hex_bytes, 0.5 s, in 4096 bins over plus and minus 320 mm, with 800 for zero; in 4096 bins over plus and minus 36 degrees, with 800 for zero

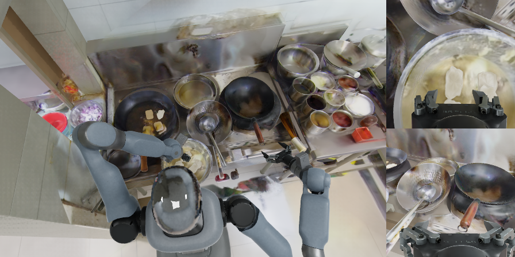R 374 1035 436, -35 58 74, 89 -4 46, 103. L -83 1178 445, 14 96 24, 82 2 -57, 67. Camera 1329, -2 88 47, 100 2 0

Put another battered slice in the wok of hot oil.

8008008008008008000008077FB93A7EF7F586C765
